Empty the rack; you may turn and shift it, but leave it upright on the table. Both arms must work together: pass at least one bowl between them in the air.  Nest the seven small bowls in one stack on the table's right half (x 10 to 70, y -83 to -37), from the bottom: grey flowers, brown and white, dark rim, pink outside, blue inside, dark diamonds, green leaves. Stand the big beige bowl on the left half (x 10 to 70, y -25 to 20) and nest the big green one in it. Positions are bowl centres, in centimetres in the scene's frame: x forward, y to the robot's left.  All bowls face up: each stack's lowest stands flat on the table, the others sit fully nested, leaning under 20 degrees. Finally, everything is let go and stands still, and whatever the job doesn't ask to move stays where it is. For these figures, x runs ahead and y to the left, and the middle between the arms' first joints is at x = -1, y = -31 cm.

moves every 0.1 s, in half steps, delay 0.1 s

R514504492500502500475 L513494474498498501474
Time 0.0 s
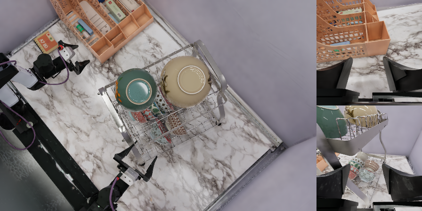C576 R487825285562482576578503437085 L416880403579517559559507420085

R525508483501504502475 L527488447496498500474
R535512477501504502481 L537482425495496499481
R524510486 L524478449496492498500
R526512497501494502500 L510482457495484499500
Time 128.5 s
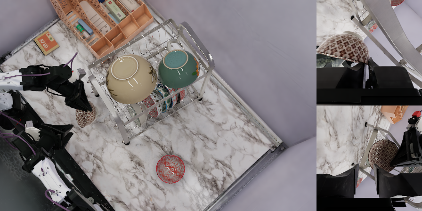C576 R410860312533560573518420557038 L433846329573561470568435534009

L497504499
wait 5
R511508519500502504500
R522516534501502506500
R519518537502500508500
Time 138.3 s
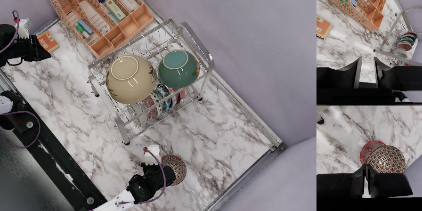C576 R499870272518580558597477503004 L387841386562565545579445471035

R483490531521488513497
R479488531520488511497
R479488531520488511497
R478488529520488511497
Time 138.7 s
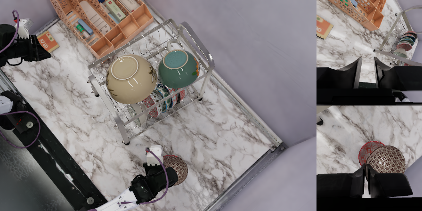C576 R500870272517579559597478502004 L387841386562565545579445471035

R478488529520488511497
R479488528518490511497
R482490524517490509497
R484492521514492508497
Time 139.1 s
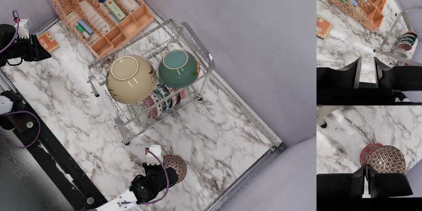C576 R499870273514578562598479504004 L387841386562565545579445471035

R486494515511494507497
R490496510507496505497
R494498506
hold
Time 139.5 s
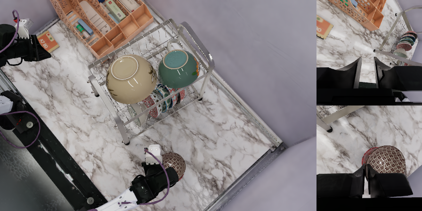C576 R497869276510575566598482505004 L387841386562565545579445471035

hold
hold
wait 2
R506522499501500490497
R514544501505500481497
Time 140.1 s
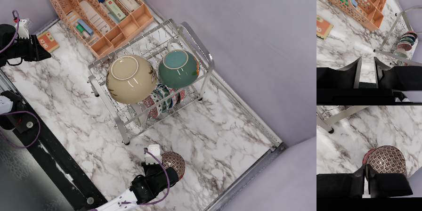C576 R497869276510574567598482506004 L387841386562565545579445471035

R511566498503500482497
R502578492502500487497
R503562494501500490497
R506554494499500491497
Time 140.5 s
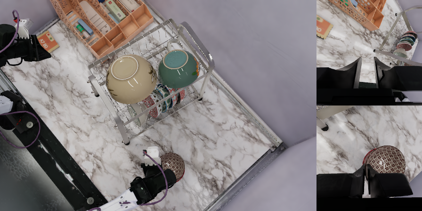C576 R497878276513572568597478505004 L387842386562565544579445471035

R501546495499500494497
R496544493496500498497
R493532492
R493524492
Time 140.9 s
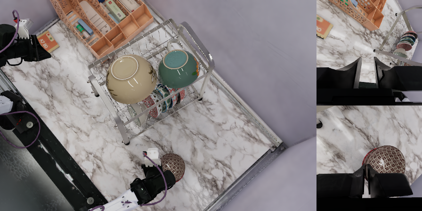C576 R498883276514571569597476505004 L387842386562565544579445471035

R493520492496500500517
R491520492496500500517
R490522490494500501515
R483526487493500504500
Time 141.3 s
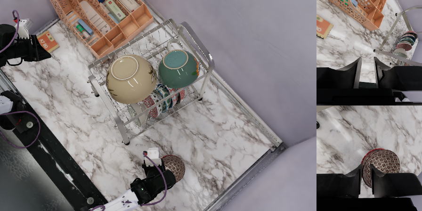C576 R499882277516570569596473504020 L387842386562565544579445471035

R482504481493500504500
R481480476494500506500
R473458477492498502524
R466442481492498498524
